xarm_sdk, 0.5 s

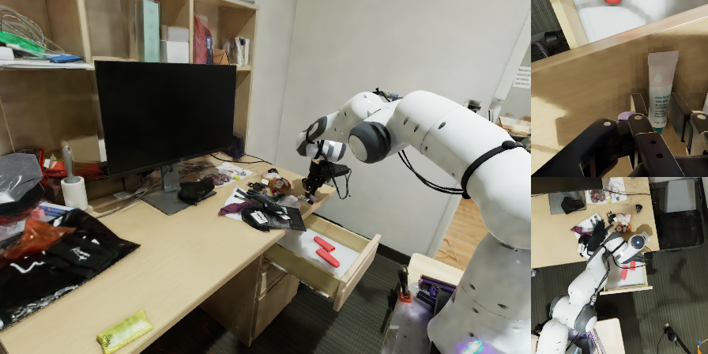R 528 582 13, 4 12 -99, -94 34 1, 25. Camera -580 163 603, 78 47 -42, 55 -83 11
arm.set_servo_cartesian([527.6, 582.1, 13.4, 179.6, 7.1, -110.2])
arm.set_gripper_position(245)

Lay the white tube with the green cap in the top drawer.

arm.set_servo_cartesian([528.2, 586.3, 13.7, 179.7, 7.8, -109.7])
arm.set_gripper_position(1)
